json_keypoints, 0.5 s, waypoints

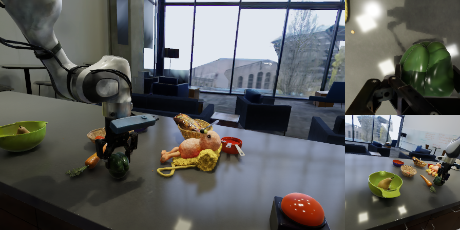R 415 -53 45, 0 0 -100, -93 36 0, 69. Camera -100 -502 400, 87 43 -26, 45 -89 4
{"arm": {"points": [415.9, -53.5, 165.4, 456.8, -69.6, 45.2, 373.8, -37.1, 45.6]}}

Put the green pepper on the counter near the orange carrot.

{"arm": {"points": [419.1, -51.8, 165.9, 441.9, -60.9, 45.9, 395.7, -43.3, 46.0]}}
